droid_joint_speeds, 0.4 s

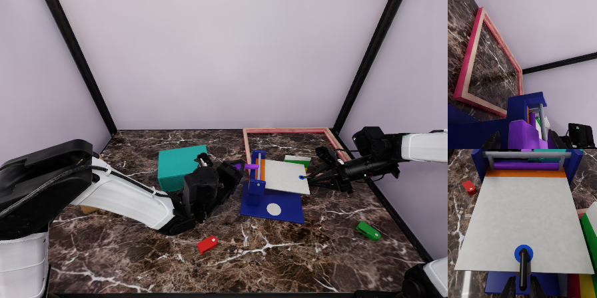R joints 4 90 53 -40 -57 -75, 289 -257 134, 12 84 -53, 99 -15 0, 12. L joints -63 117 58 53 -29 -77, 320 -39 157, 83 -55 -12, -5 -28 96, 42. Camera -89 1 581, 76 1 -65, 0 -100 -1

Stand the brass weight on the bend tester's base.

[-0.01, 0.00, 0.01, -0.03, 0.00, -0.02, 0.50, 0.00, 0.00, 0.00, 0.00, 0.00, 0.00, 0.54]
